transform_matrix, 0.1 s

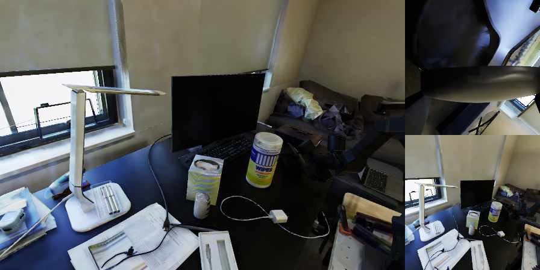R 319 -384 74, 65 -57 -50, 67 12 73, 73. Camera 242 549 558, 51 -73 -45, -79 -61 8
matrix: 0.361 0.671 0.648 0.319 0.812 0.116 -0.572 -0.384 -0.459 0.732 -0.503 0.074; gripper: 0.073

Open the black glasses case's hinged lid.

matrix: 0.422 0.596 0.683 0.316 0.833 0.043 -0.552 -0.384 -0.359 0.801 -0.478 0.074; gripper: 0.070
